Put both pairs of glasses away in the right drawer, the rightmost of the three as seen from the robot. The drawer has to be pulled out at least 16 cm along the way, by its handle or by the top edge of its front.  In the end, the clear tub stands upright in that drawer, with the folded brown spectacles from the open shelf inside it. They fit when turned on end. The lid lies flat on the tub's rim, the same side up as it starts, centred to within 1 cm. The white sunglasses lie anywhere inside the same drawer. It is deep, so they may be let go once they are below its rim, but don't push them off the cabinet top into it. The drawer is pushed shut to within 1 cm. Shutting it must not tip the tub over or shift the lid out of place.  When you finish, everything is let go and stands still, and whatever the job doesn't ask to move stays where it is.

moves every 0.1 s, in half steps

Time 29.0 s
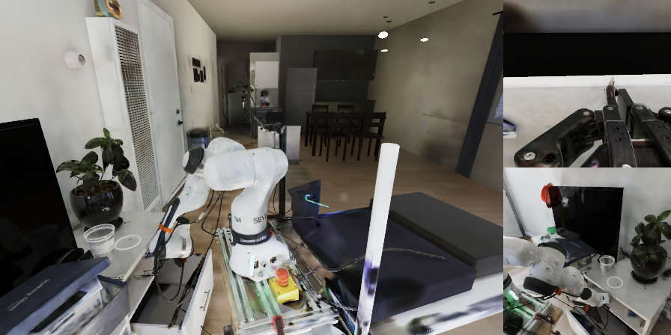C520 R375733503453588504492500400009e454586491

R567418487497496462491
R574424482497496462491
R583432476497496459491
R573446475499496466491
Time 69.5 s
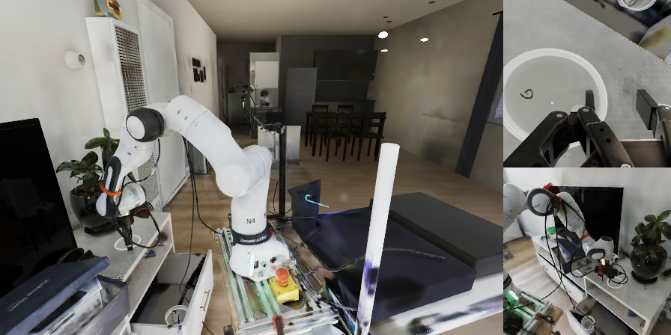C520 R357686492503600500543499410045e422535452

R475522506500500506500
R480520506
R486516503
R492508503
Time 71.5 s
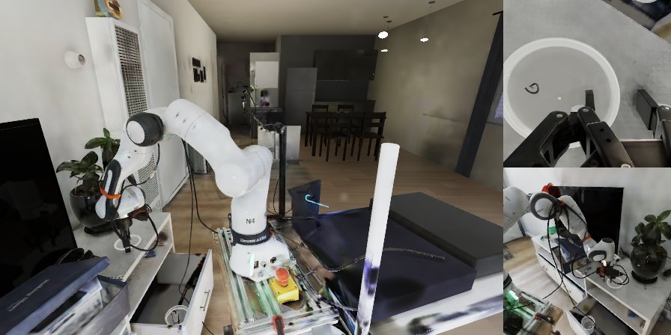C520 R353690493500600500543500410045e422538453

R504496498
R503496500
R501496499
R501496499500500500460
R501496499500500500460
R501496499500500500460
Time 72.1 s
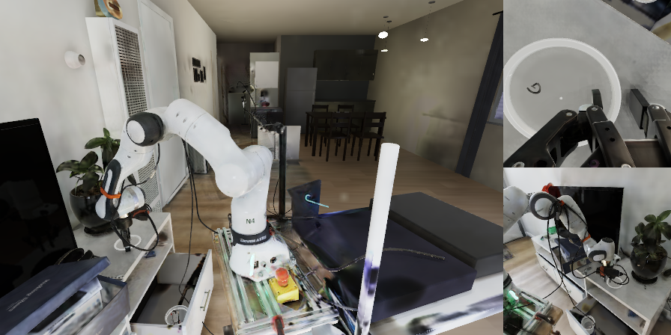C520 R353689493500600500543500410028e422538453

R504498498500500500467
R504500498500500500477
R501502499500500500487
R500502500500500500488
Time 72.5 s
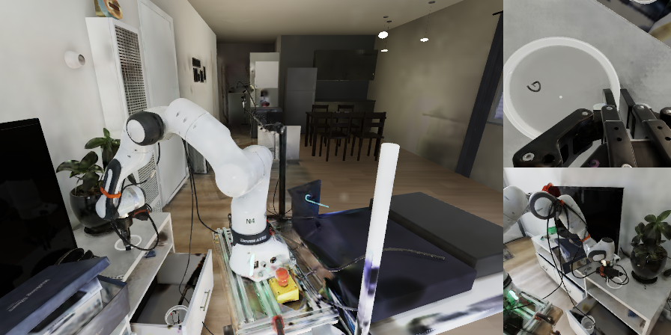C520 R354689493500600500543500410011e422538453

R500502500500500500488
R500502500500500500489
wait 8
R504454498
R511408497
R539406490
R569416482
R594440476
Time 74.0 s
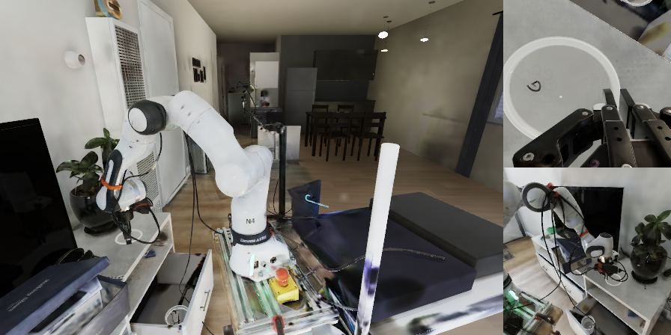C520 R358679491500600499543499410011e426529452

R581464480
R581476480
R581484480
R588486479
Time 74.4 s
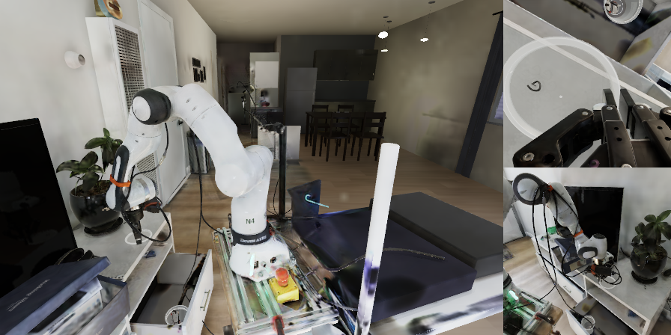C520 R372678488502600499543499410011e430521451

R569484482
R567482481
R569480479
R577480476
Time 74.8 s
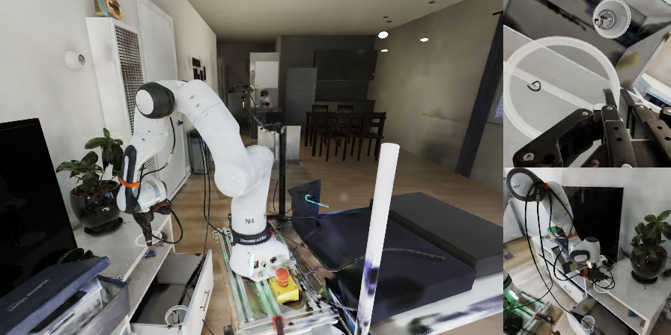C520 R384678485502600499543499410011e433517451

R560480483
R562488481
R562494478
R570502475
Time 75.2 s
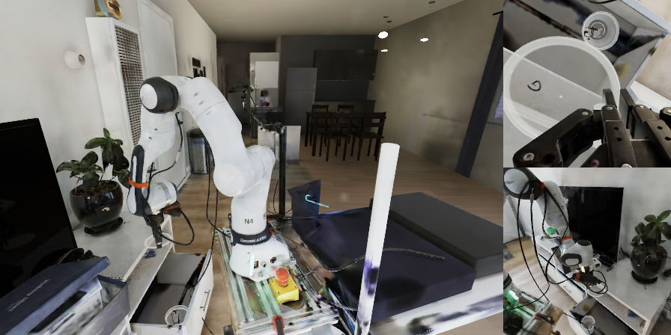C520 R396679482502600499543498410011e436514453

R553500481
R542518482
R531536482499500504490
R526558481
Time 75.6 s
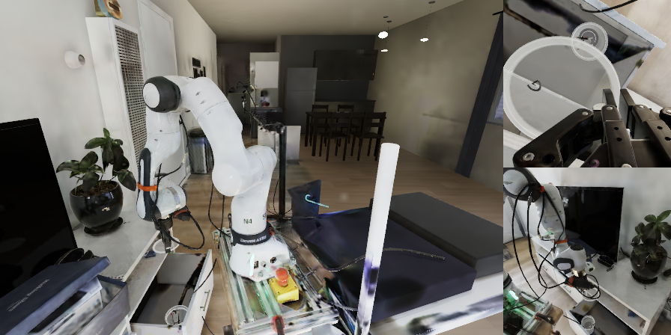C520 R406682477502600499543498410011e437515455

R515554487
R504572490500500503490
R495582490497500503490
R488596489
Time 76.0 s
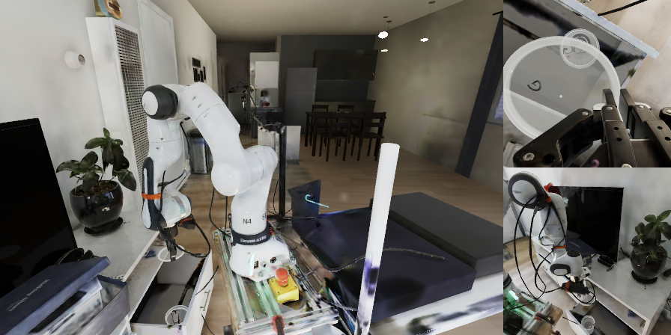C520 R411690474503600498543496410011e434521459

R479584496
R477592498
R476596497499498504490
R477606495497498503490
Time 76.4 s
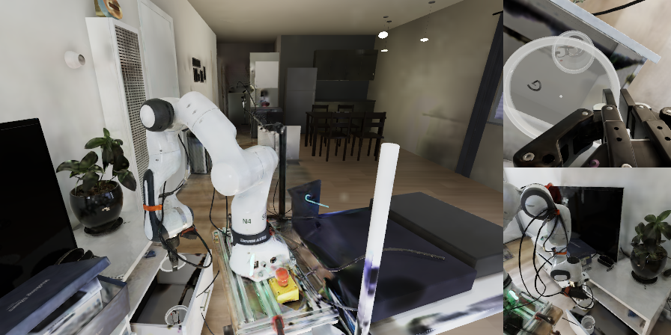C520 R412701471504600496543495410011e430531462

R476590497
R476596499
R476600499497498506490
R476610497497498506490
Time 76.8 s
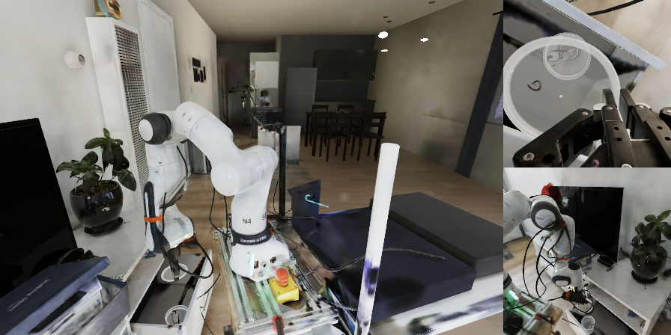C520 R413712469506600495543493410011e426542465

R476594499497500506490
R473598502497500506490
R472604504497500506490
R472612504497500506490
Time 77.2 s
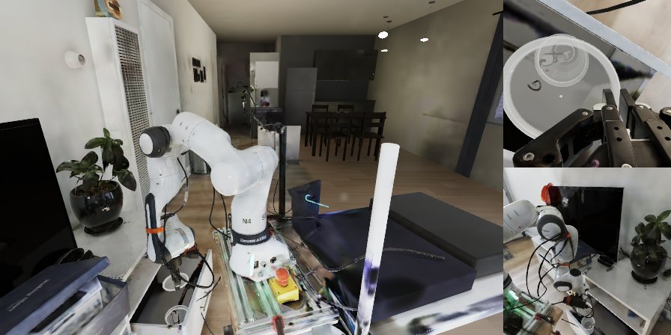C520 R414725468506600493543491410011e424555467

R473596505499500507490
R476600505497500506490
R475606506497500506490
R473614508
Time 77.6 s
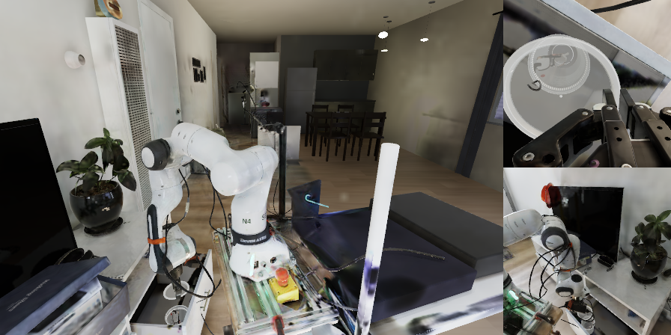C520 R414737467506600492544490411011e424567468

R476598508
R479602505
R479606505
R479612505497502503490
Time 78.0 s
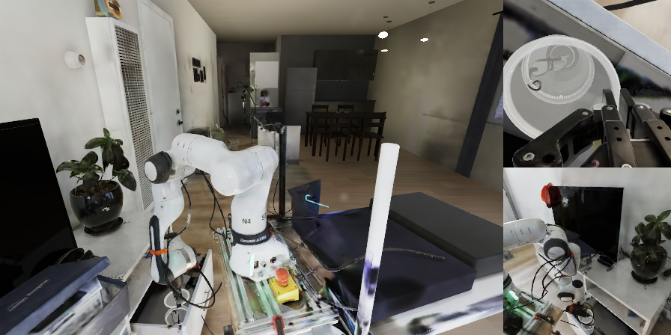C520 R413749467506600492544490411011e425579467

R480598506
R482592508
R482584508
R483576509
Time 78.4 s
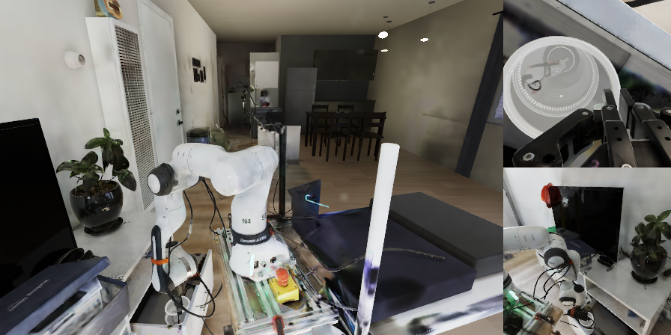C520 R413760467506599491543490410011e427589466

R483568509
R485558508
R487550507
R487544507
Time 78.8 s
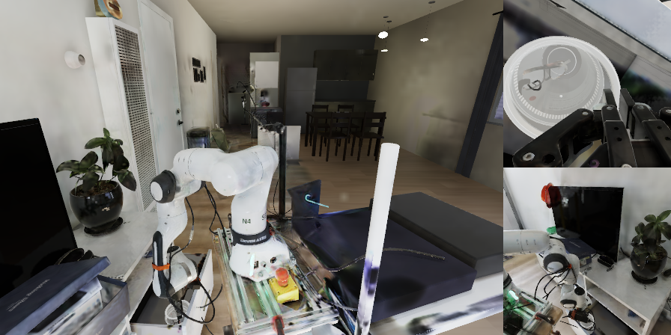C520 R412766467505599491543490410011e429596465

R489542506
R489540506
R490540505
R492534506
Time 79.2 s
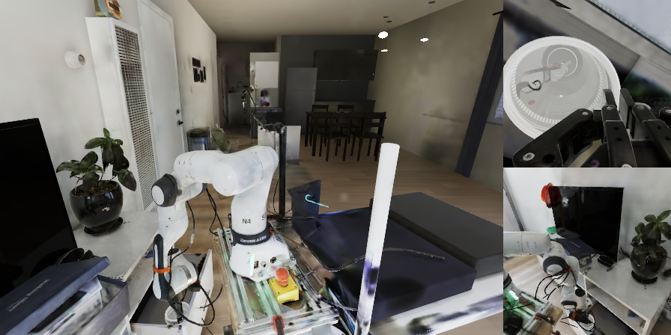C520 R412769467505599491543490410011e430599464

R492528506
R492522506
R492518506
R493516504
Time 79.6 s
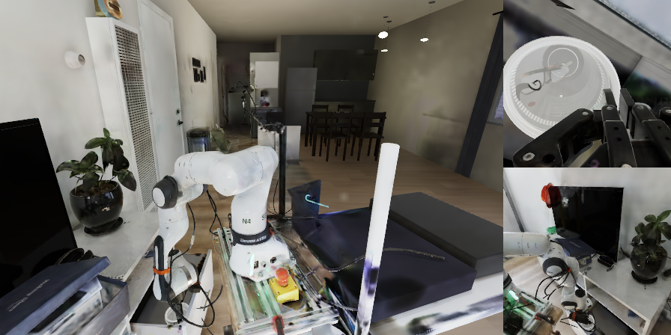C520 R412770467505599491543490410011e431600464

R493516504
R496514504
R499510504
R502506504
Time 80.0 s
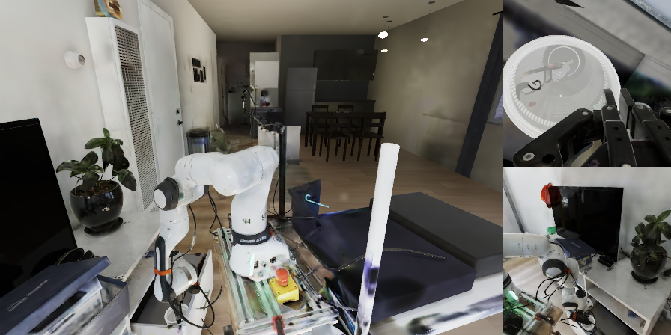C520 R411772468504599491543490410011e432602464

hold
hold
hold
hold
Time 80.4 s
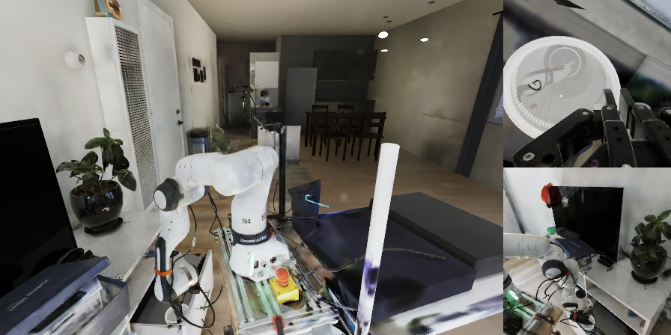C520 R411773468504600491543490410011e432602464

R499498499499498499529
R500498497499498499529
R500498500500500500528
R500496500500500500519
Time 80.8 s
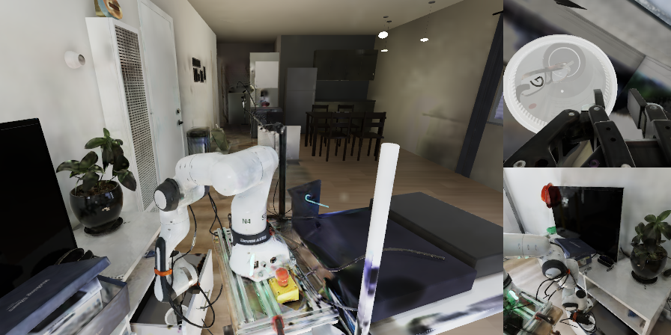C520 R411773468505599491543490410029e432602464

R500496500500500500510
hold
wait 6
R501452499
R501406499
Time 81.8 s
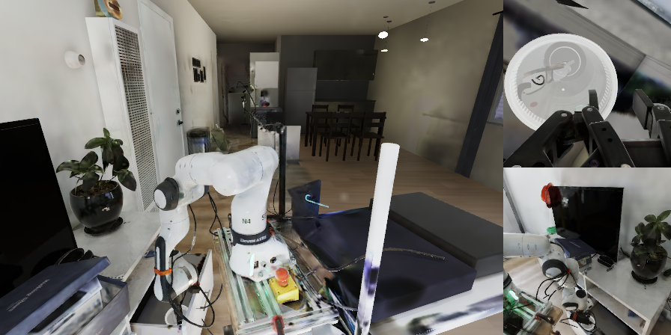C520 R410771468504599491543490410039e431600464

R503366497
R506338497
R508324491
R512320487
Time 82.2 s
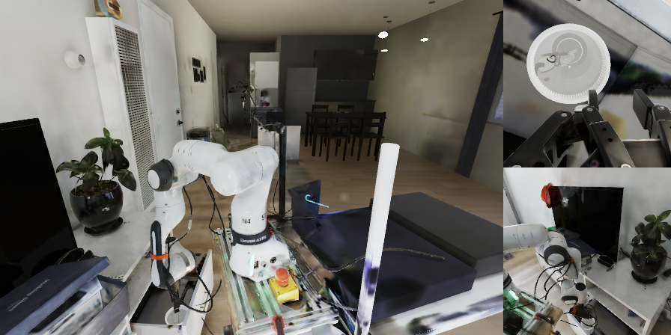C520 R409755469504600492544491411039e427585467

R508320477496506499500
R505322469496508499500
R497324462494510500500
R492326459494512500500
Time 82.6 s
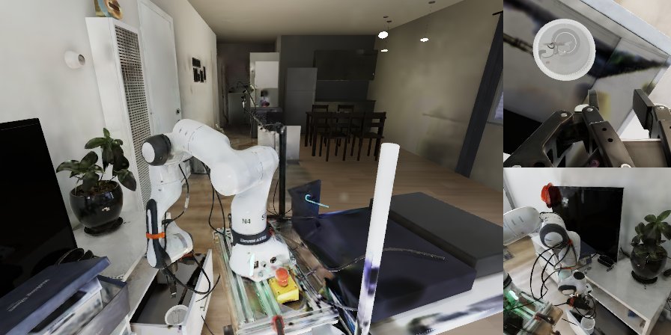C520 R408729467504599490541490409039e425559468

R489328459493512502500
R487328461492514500500
R489330462492514500500
R488330466493514499500
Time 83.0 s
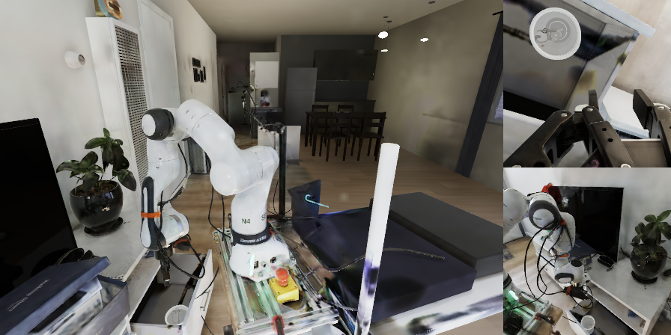C520 R405707462502599487536487408039e429537466

R488330466493512499500
R485330467494512500500
R479330467494512500500
R473332467494514500500
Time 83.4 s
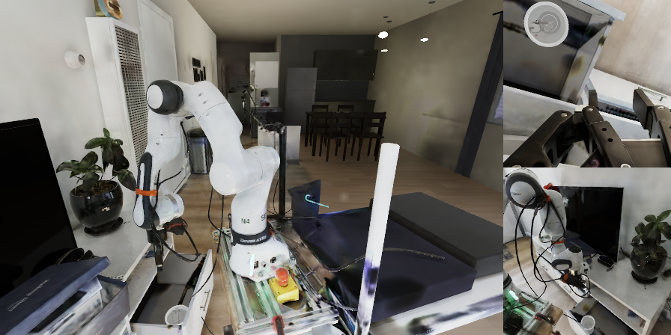C520 R402684457502599484531484406039e438517459

R447350466496514502500
R421366467496514502500
R404408470496512502500
R394446472496510502500
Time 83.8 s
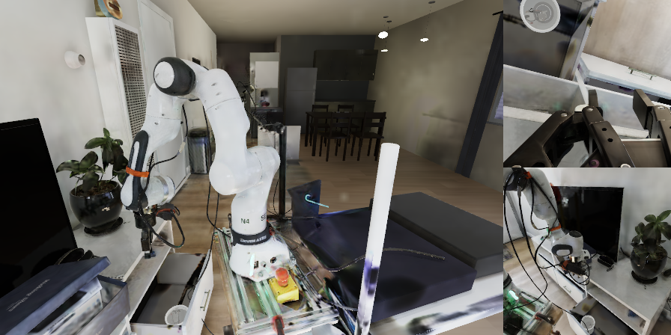C520 R393667453501598483526483405039e447504451

R386476475497508503500
R409494480497506503500
R405506485496506502500
R401516489496506502500
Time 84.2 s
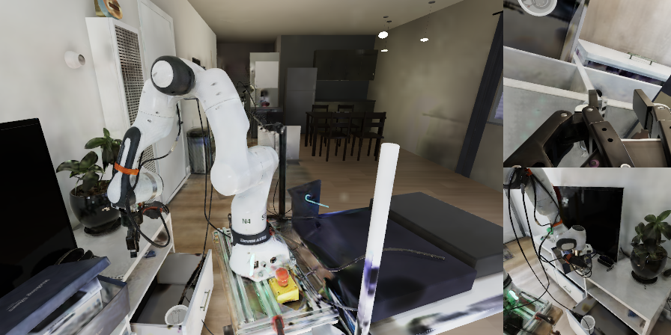C520 R382664450500598482524483405039e445504448

R391520491496506502500
R404520492496506502500
R411522493496504502500
R421520494
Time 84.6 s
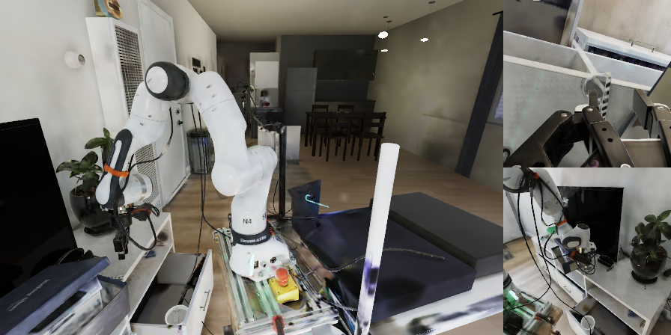C520 R373665448499598481523482404039e441507448

R425518495497504500500
R431516495
R436514495
R443514496
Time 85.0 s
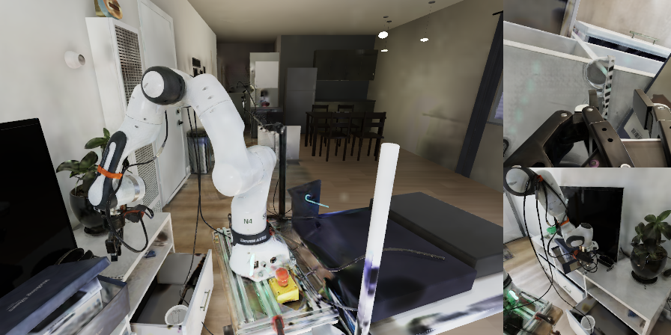C520 R366666447499598480521481404039e438510448

R449514499
R452514499
R453512500499502501500
R455512499
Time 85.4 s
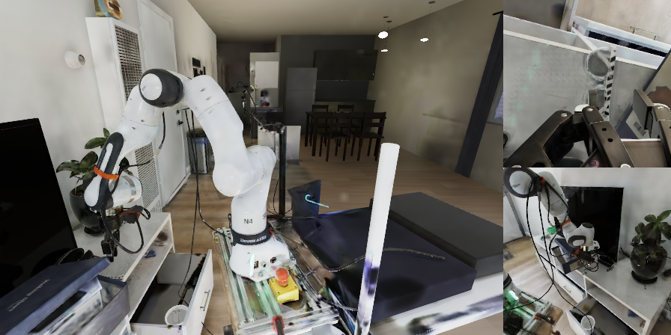C520 R363666447499598480521480404039e436512448

R459510500
R466510498
R469510498
R472508498
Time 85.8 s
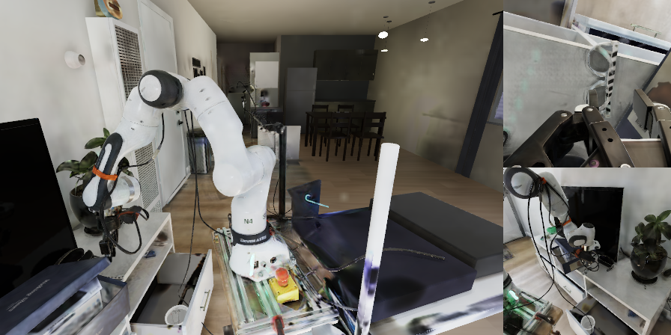C520 R361667447499598479521480404039e435513448

R473508499
R473508499
R477508501
R484508499
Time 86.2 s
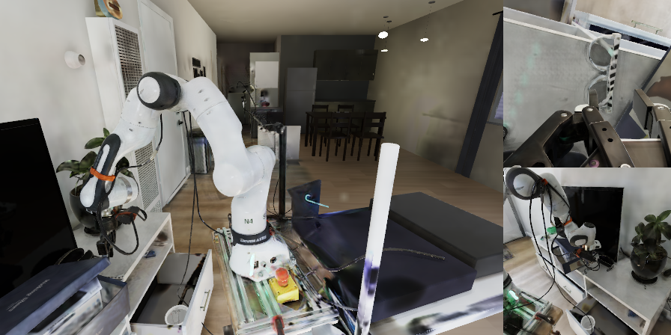C520 R359667447498598479520480404039e434514448

R492506500
hold
hold
R504496501
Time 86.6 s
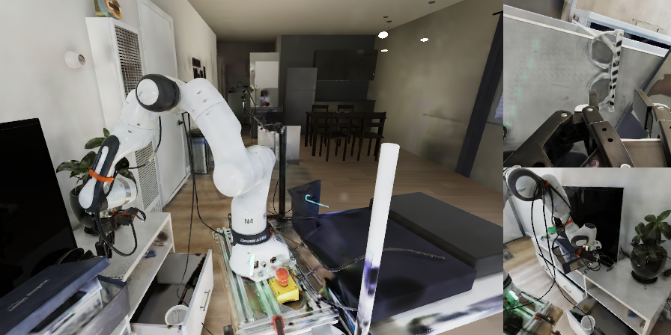C520 R358668447498598479520480404039e433515448

R503496500
R503496500
R503496500
R503496500
R503496500
R503496500
R503496500
R503496500
R503496500
R503496500
R503496500
R504496498
R504498498
R504498498
R504500498
R504500498
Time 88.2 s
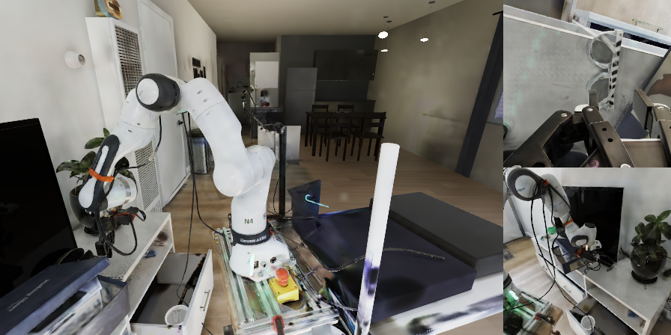C520 R358668447499598479520480404039e433515448

hold
hold
hold
hold
hold
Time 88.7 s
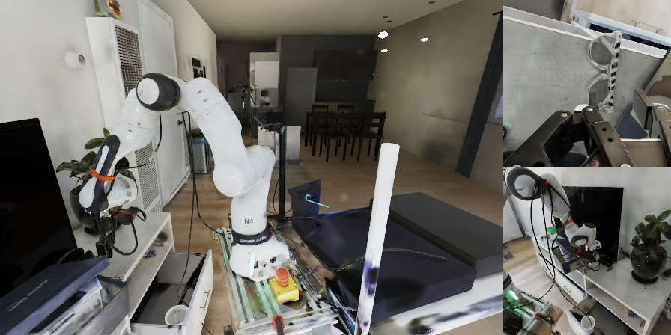C520 R358668447499598479520480404039e433515448

R500530494500504500526
R501556487501506499526
R499578483501508499524
R495574485500506500514
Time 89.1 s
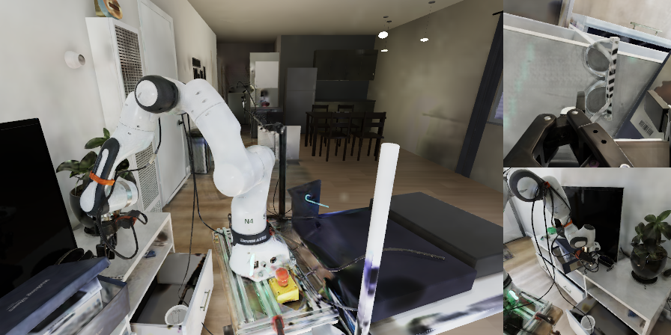C520 R360670445500598479518479404060e432516448

R491576489501504501505
R483568495
R479564499
R476558499
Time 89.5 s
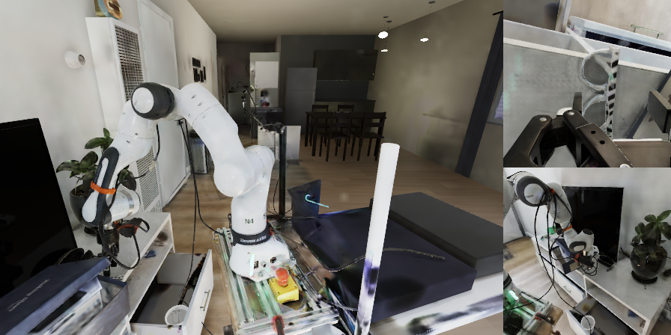C520 R361679443500598479517479404066e429521448

R476554499
R476548502
R477546504
R477544504
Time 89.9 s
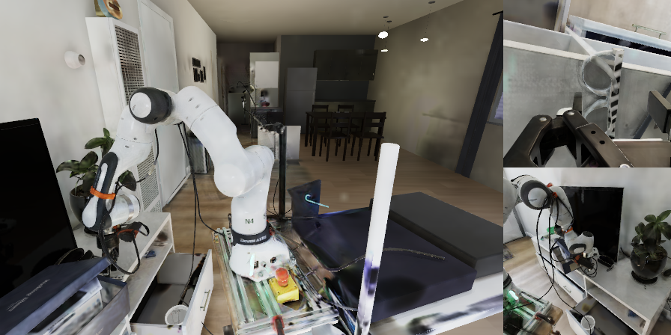C520 R361683442500598479517479404066e427524449

R479544502
R479542502
R480536503
R480530506
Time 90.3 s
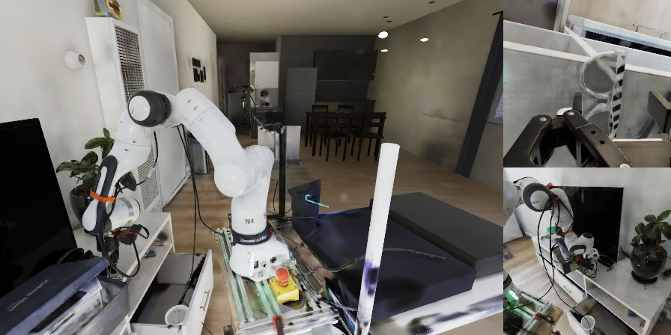C520 R361685441500598479517479404066e425527449

R480526506
R482524508
R482524508
R485522505
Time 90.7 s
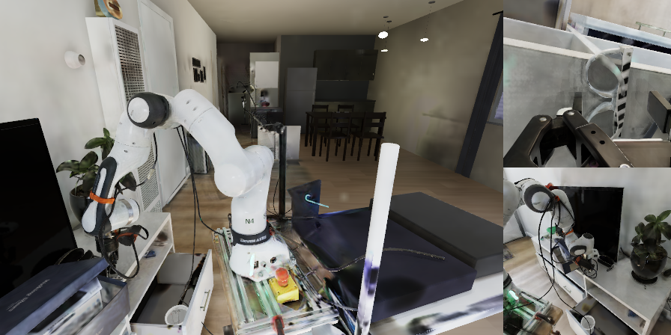C520 R360687442499598479517480404066e425528449

R490516502
R494510500
hold
hold
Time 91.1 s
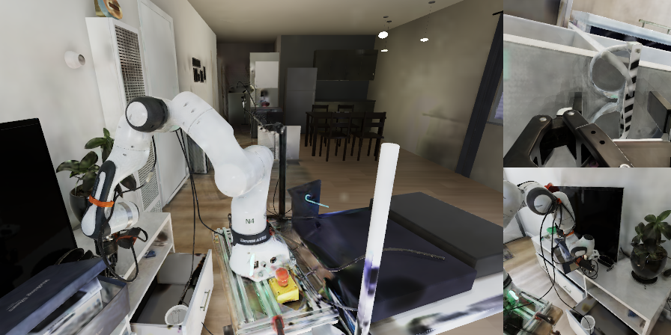C520 R358689442499598480517480403066e423530449

R501494501
R501494501
R503494500
R503494500
R503494500
R503494500
R503494500
R503494500
R503494500
R504496498
R506496500
R507498498
R507498498
R507498498
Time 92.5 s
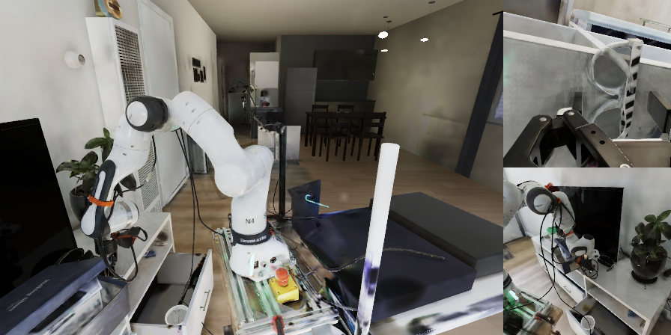C520 R358688442498598480517480403066e424530449

R507498498
R504498498
hold
hold
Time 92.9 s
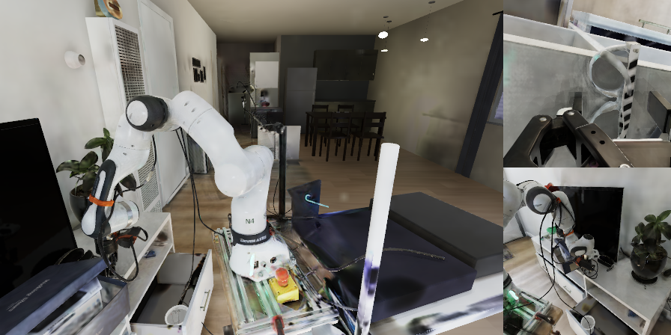C520 R359688442499598480517480403066e424530449

hold
hold
R500502500500500500460
R500502500500500500460
R500502500500500500460
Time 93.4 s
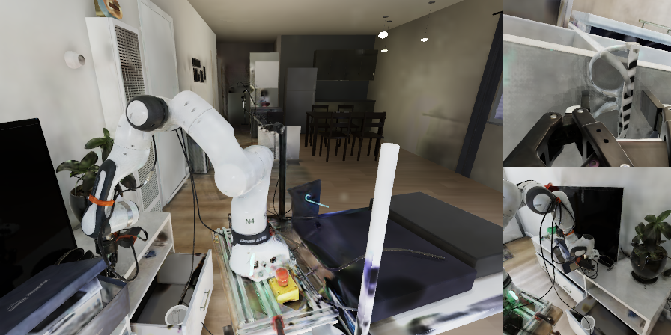C520 R359688442499598480517480403053e424529449

R500502500500500500460
R500502500500500500460
R500502500500500500467
R500504500499500499475
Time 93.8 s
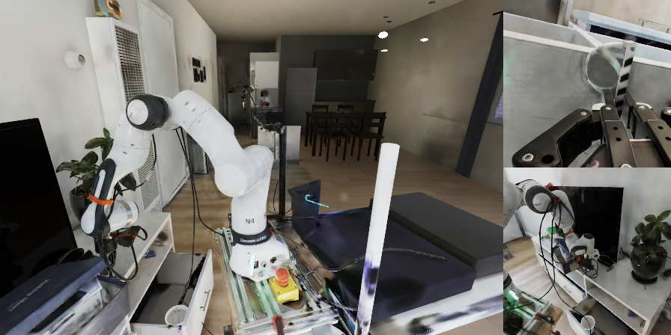C520 R358687442498598480517480403011e424529448

R503510500499500499487
R503508500500500500491
R501508501500500500491
R500508500500500500491
R499508501
R499508501
R499506501
R497506500
R497506500
R497506500
R497506500
R497506500
R497506500
R497506500
R497506500
R497506500
R503462506
R510418510
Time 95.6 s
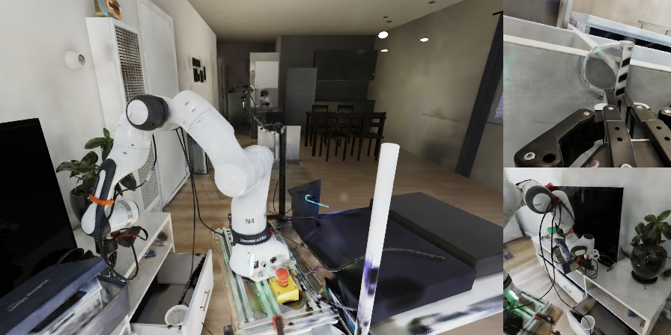C520 R359687442499598480517480403009e425528449

R535418527503504500491
R562422539503506497491
R585438547503506497491
R570454533
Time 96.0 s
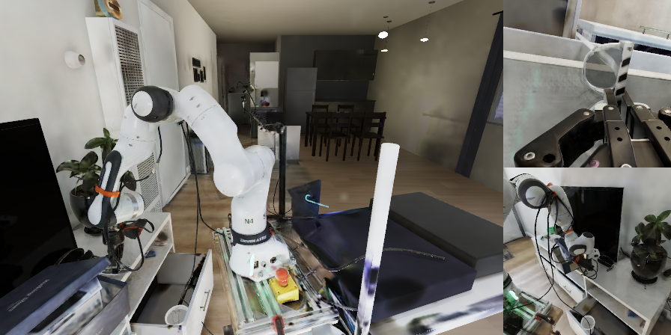C520 R365682448500598481513481403009e429523450

R570464536504502498491
R569472537506502500491
R576476544507502501491
R559474534
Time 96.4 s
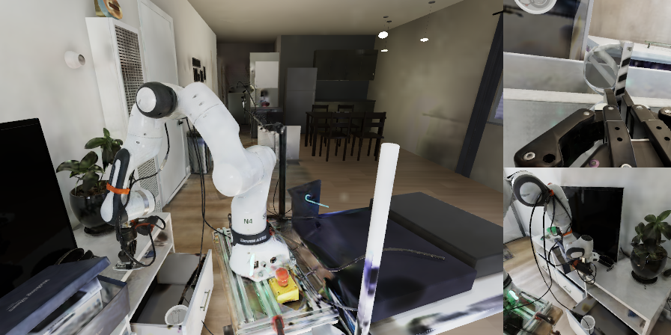C520 R374682454501598482510482402009e431520452

R562472539506500503491
R564472543506500503491
R574474550507502501491
R556472539
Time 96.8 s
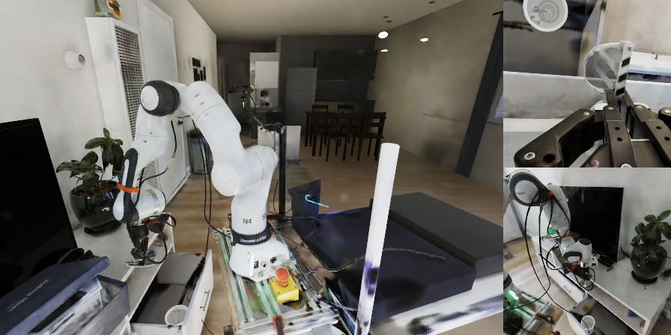C520 R385684461502599484507484402009e434519456

R556476542506500503491
R557482548506500503491
R564488557507500501491
R550486547506500503491
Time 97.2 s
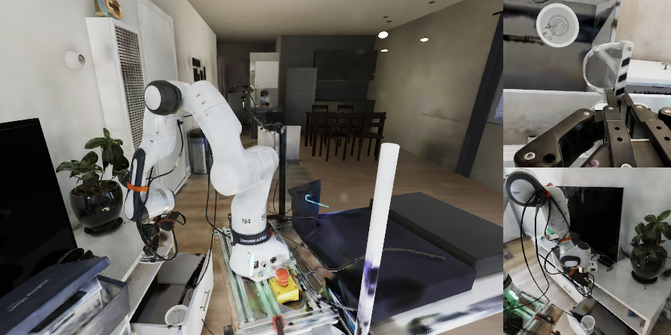C520 R394685468503599486504485401009e436518459

R541498550506500503491
R534510554506500503491
R536524564507500501491
R527520550
